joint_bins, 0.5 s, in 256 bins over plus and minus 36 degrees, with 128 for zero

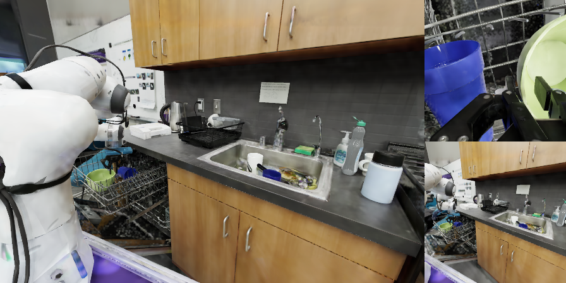R joints 26 67 19 -70 -14 133 -18, 549 477 -167, -11 6 -99, -87 47 12, 30. Camera -153 -410 319, 91 32 -28, 34 -94 2

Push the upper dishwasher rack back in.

139 70 116 69 110 148 152 0
